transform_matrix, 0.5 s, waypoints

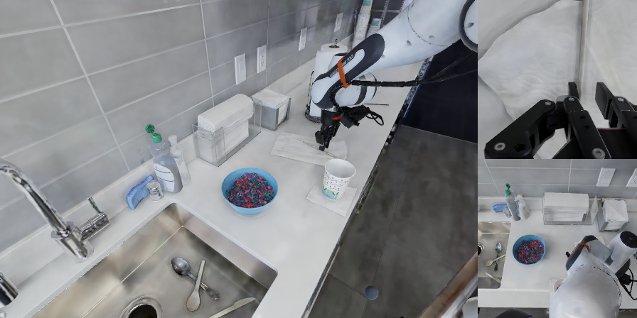R 617 -155 31, -2 0 -100, -16 99 1, 26. Camera 156 507 584, 67 -39 -63, -53 -85 -4
matrix: -0.987 -0.159 -0.015 0.617 -0.160 0.987 0.004 -0.155 0.015 0.006 -1.000 0.031; gripper: 0.026

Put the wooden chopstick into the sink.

matrix: -0.987 -0.159 0.004 0.620 -0.159 0.987 0.000 -0.157 -0.004 -0.001 -1.000 0.017
